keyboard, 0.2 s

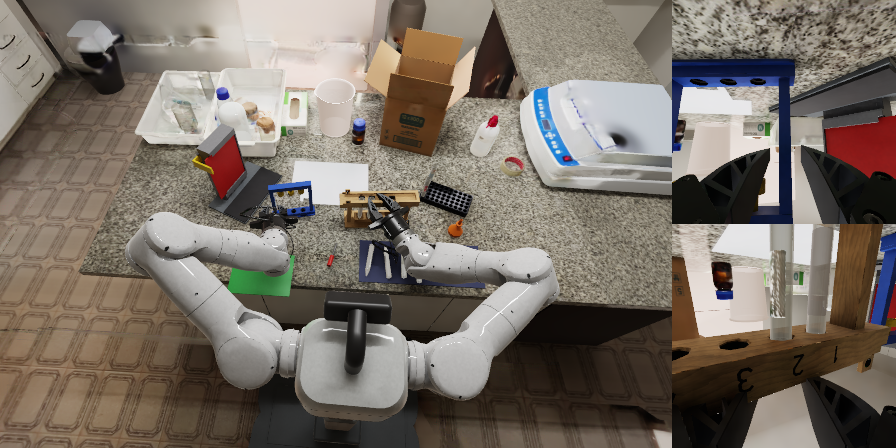R 140 928 697, -50 -7 86, -86 0 -50, 32. L -195 976 685, -15 42 90, -99 0 -16, 37. Camera 1079, 1 84 54, 100 -1 0

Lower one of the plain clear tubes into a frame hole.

R> d14 r2 s23 k1 L> x1
